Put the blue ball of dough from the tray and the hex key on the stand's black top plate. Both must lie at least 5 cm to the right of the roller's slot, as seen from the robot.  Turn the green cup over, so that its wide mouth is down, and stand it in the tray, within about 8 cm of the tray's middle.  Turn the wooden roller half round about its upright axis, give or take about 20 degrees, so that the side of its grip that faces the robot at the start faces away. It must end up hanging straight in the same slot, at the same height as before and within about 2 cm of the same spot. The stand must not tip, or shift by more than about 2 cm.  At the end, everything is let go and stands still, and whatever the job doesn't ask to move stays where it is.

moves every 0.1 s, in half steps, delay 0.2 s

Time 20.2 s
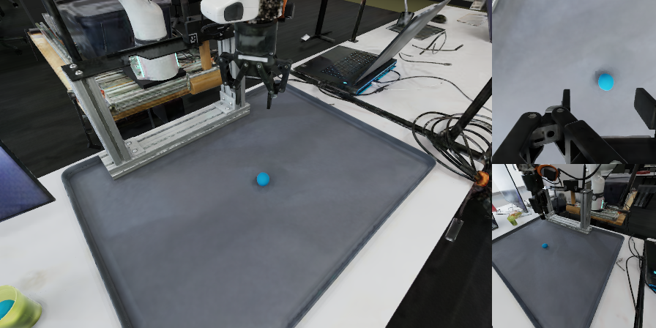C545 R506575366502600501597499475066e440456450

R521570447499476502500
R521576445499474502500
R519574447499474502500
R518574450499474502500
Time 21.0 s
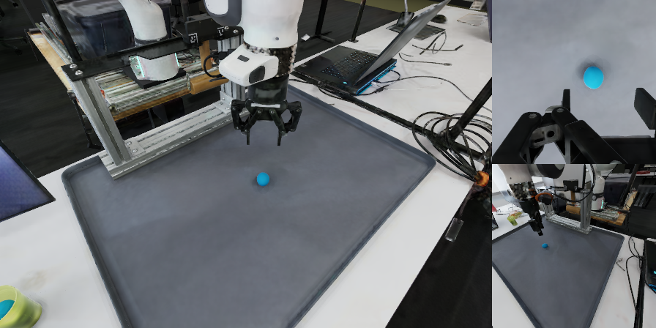C545 R512593355501600500600499494066e447468436

R501540479499488502500
R499538482499490504500
R498536484499490502500
R498536484499490502500
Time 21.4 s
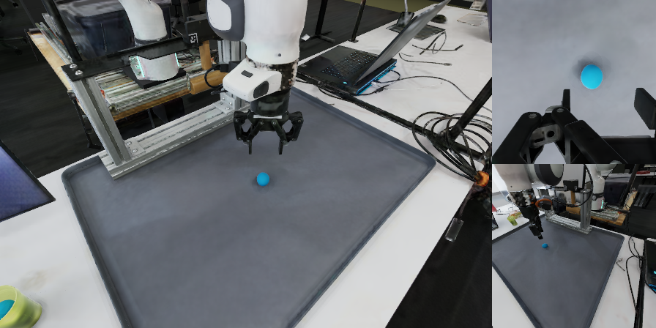C545 R513597353501600501600499497066e448470434

R498536486499490502500
R498536486499492502500
R496528486499492502500
R496522486499492502500
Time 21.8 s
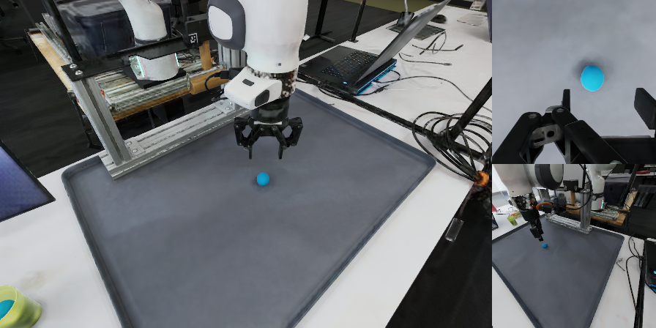C545 R513600353501600501600499498066e449472432

R496518486499492502500
R497514488499492502500
R495514489499494502500
R495516489499494502500
